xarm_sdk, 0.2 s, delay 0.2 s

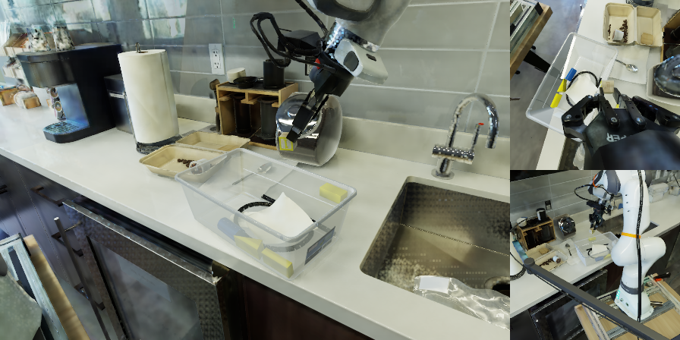R 562 -56 189, -19 46 -87, 93 38 0, 29. Camera 81 -439 419, 61 65 -45, 71 -70 -6
arm.set_servo_cartesian([562.4, -55.7, 188.6, -179.7, -29.7, 112.0])
arm.set_gripper_position(284)

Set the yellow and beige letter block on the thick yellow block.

arm.set_servo_cartesian([619.3, -84.4, 185.7, -179.4, -29.8, 96.6])
arm.set_gripper_position(0)
